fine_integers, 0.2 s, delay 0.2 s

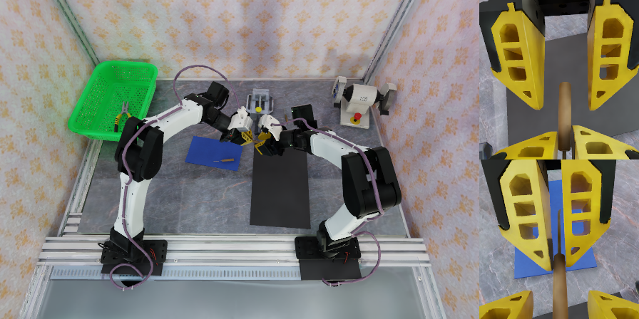R 333 -103 128, 27 79 -55, 94 -35 -3, 31. L 344 -68 132, -24 -81 -54, -95 31 -5, 6. Camera -187 -30 928, 49 0 -87, -2 -100 -1
33255,-10304,12834,-19463,-13362,-10234,3120,34395,-6767,13218,12864,-18379,7697,636

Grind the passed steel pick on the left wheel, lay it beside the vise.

33273,-10238,12861,-19456,-13366,-10252,0,34395,-6767,13218,12864,-18379,7697,0
